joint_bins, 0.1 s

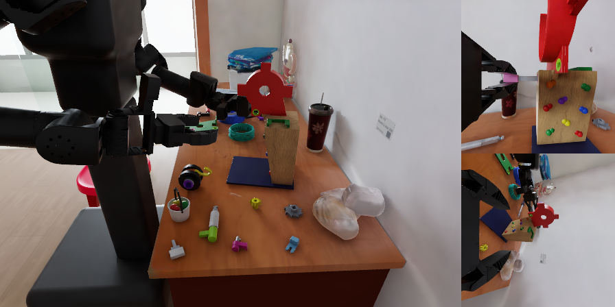R joints 56 -15 0 -138 -4 -2 20, 284 -135 250, 84 51 -20, 52 -85 0, 94. L joints 4 31 -25 -96 -66 2 16, 504 144 188, 92 -40 1, 1 0 -100, 20. Camera 307 -780 552, 3 86 -51, 100 -4 -1

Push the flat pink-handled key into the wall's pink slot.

128 128 128 128 128 128 128 255 128 128 128 128 128 128 128 36
